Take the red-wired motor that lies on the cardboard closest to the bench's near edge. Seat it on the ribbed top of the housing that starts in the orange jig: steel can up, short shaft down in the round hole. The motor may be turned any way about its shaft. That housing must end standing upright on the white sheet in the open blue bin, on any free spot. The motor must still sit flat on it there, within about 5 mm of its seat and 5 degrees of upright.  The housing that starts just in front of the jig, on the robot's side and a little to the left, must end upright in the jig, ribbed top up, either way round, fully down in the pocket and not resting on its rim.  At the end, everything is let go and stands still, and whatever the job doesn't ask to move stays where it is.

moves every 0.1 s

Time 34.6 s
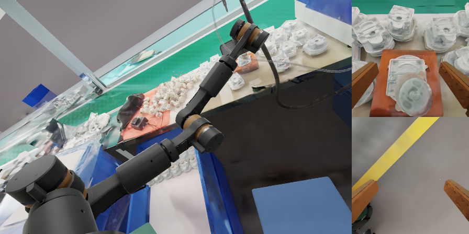C538 R587730171521597514571495429072e526628107 L521613435506571570600499493063e461588336 E553559

L498512502
L498512502
L498512502
L499509501
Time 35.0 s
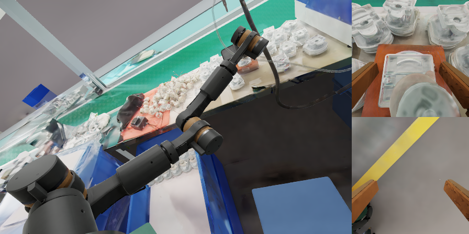C538 R587730171521597514571495429072e526628107 L520618435506571570600499493063e460590336 E553559

L500506500
L500503500500500500477
L500501500500500500477
L500499500500500500486
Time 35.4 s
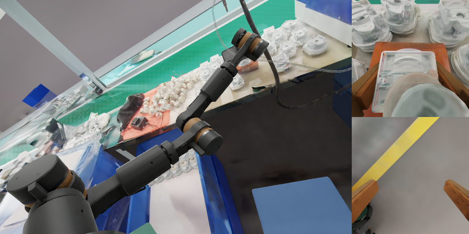C538 R587730171521597514571495429072e526628107 L520619435506571570600499493045e460590336 E553559

L500499500500500500495
L500500500500500500495
L500500500500500500495
L500494500500500500505
L500490500
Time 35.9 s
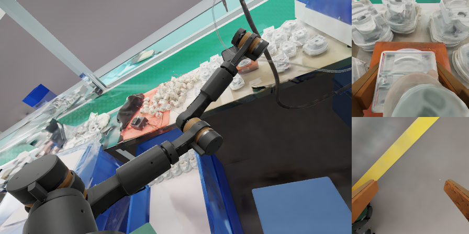C538 R587730171521597514571495429072e526628107 L520619435505571570600500493045e460590336 E553559

L500489500
L500488500
L500489500
L500489501
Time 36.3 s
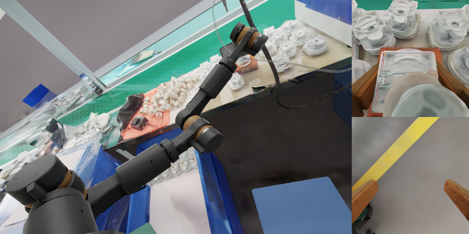C538 R587730171521597514571495429072e526628107 L520615435505571570600500493045e461588336 E553559

L501489501
L500489500
L500490500
L501490500
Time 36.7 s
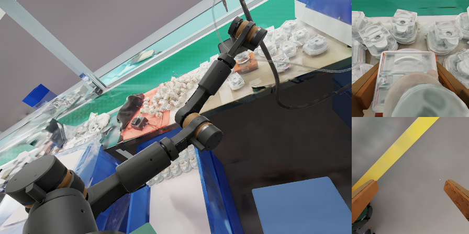C538 R587730171521597514571495429072e526628107 L519610436505571570600500493045e462587337 E553559

L501493500
L500498500
hold
hold
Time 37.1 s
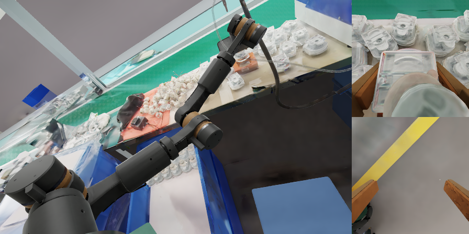C538 R587730171521597514571495429072e526628107 L520609436505571570600500493045e462586337 E553559

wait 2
L498499499e500500499
L492496496501497501500e500504497
L484494492502493501500e501508494
L476491488503489501500e500513490
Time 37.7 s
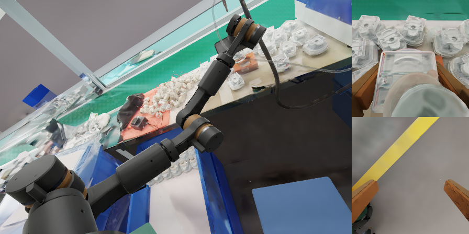C538 R587730171521597514571495429072e526628107 L514606433498570572600501501045e462589335 E553559

L466489483504486501500e500517487
L456488478505483500500e498521483
L447490471504479498500e498523481
L438492464504475498500e497523479
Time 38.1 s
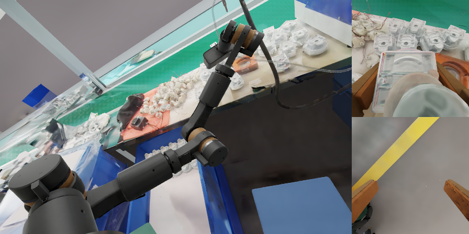C538 R587730171521597514571495429072e526628107 L492601423476564573595500531045e461597328 E553559

L431495457504472497500e496524477
L427501449502470495500e496524476
L426505442501469494500e495522475
L430509437501468494500e494521475
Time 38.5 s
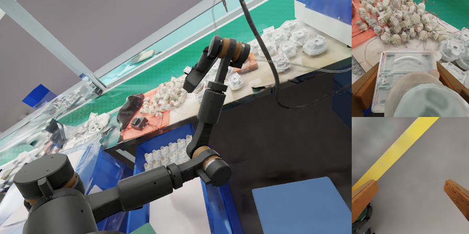C538 R587730171521597514571495429072e526628107 L459600400449565557570492571045e459607318 E553559

L435512433500468494500e494519476
L445514435499471494500e494516478
L455514439499474495500e495513481
L467512448499478496500e495510484
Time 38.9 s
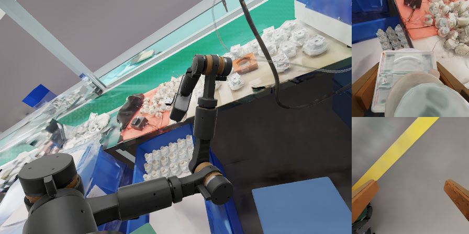C538 R587730171521597514571495429072e526628107 L436606372435570530532489594045e456614309 E553558

L477509461499483496500e497507489
L488506478499491498500e498504494
L496502492500497500500e499501497
hold
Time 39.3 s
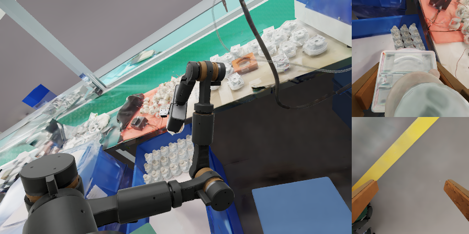C538 R587730171521597514571495429072e526628107 L431608364434572521520489597045e456615306 E553558

hold
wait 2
L497509500499499500500e498503495
L489535498498498500500e491514479
L477567491496497500500e480525457
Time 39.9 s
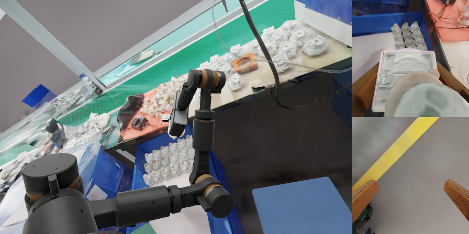C538 R587730171521597514571495429072e526628107 L427618363433572519517490598045e452619299 E553558

L463594477494494501500e471529439
L449610458494491500500e465527426
L437615437493488500500e460519418
L430605419494486502500e460509420
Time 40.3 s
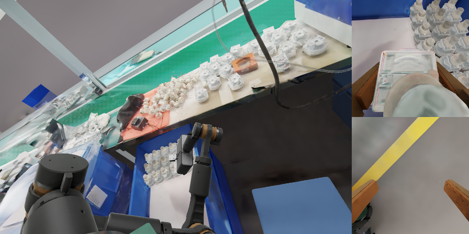C538 R587730171521597514571495429072e526628107 L408659349432573506505496600045e440629273 E553558

L430584415496486503500e464500428
L440558423496487502500e472494445
L462531450497492502500e484494468
L485510481499497501500e494497488
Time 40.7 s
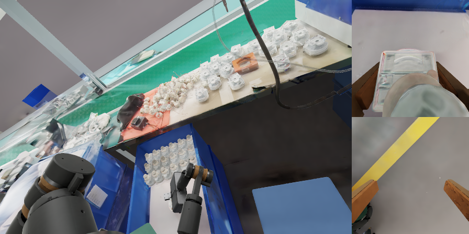C538 R587730171521597514571495429072e526628107 L384686319431571490487501599045e428628250 E553558

L498502496
hold
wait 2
L499505501e498501500
L499516501e495502502
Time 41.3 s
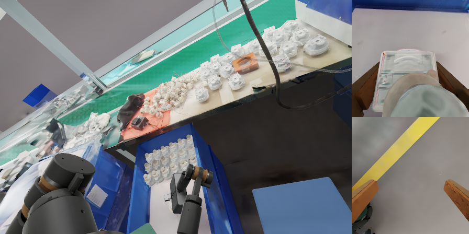C538 R587730171521597514571495429072e526628107 L384688318431572490486500599045e427628249 E553558

L499518500500501500500e495502501
L499508500e498501500
hold
hold
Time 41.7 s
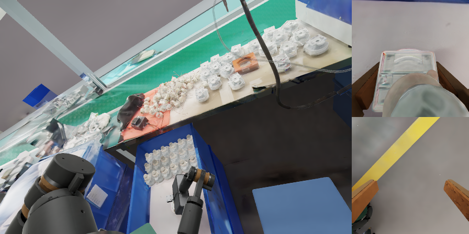C538 R587730171521597514571495429072e526628107 L384692318431572491487500599045e426628249 E553558

hold
hold
L500500500500500500518
L500500500500500500518
L501500500500500500511
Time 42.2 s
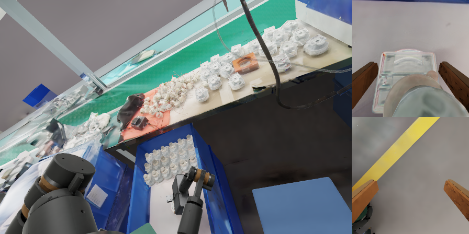C538 R587730171521597514571495429072e526628107 L384692318431572491487500599062e426628249 E553558

hold
L500498500
L500497500
L501494500
L501490500
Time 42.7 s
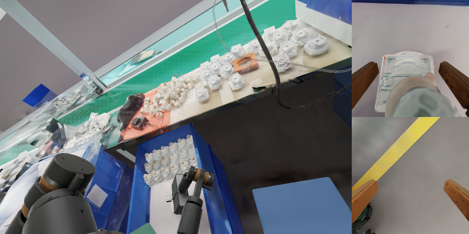C538 R587730171521597514571495429072e526628107 L384690318431572491487500599062e426628249 E553558

L503489501
L506490501
L507490501
L507490501
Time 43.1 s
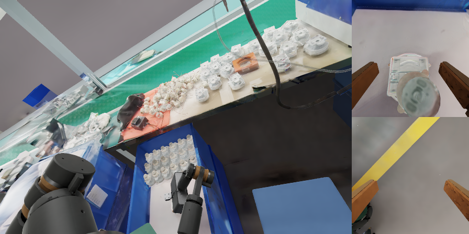C538 R587730171521597514571495429072e526628107 L386686318431571491487501599062e428627249 E553558

L507490502
L507490502
L507490501
L507491501
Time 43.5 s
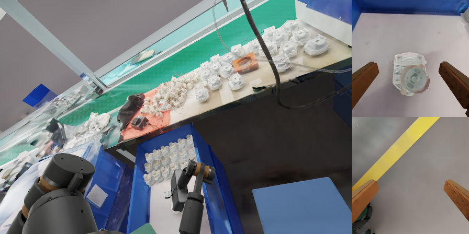C538 R587730171521597514571495429072e526628107 L388682319431571491487501599062e429627249 E553558

L504493501
L502495501
L501497501
hold
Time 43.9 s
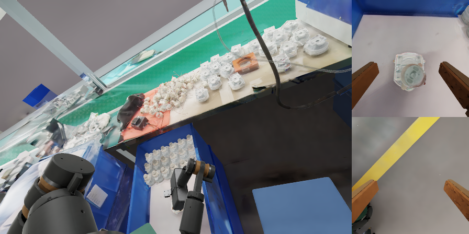C538 R587730171521597514571495429072e526628107 L389679319431571491487500599062e431627251 E553558

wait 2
L513497511500502498500e504501506
L544486538503509492500e515502522
L580467569507517485500e528501539
L605443587509523481500e539496555
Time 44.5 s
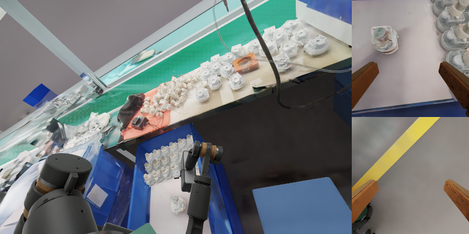C538 R587730171521597514571495429072e526628107 L414669339442581507506496600062e439626261 E553558

L614418590512528481500e545489564
L609401578515529484500e544481562
L591397560516526489500e540475556
L566411539514521493500e531476543
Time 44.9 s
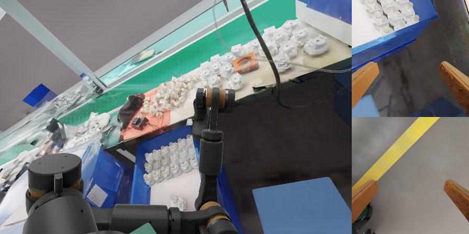C538 R587730171521597514571495429072e526628107 L456629368470586542542473587062e456620285 E553559

L538443521509513496500e519483527
L514477508503505499500e508493511
L502496501
hold
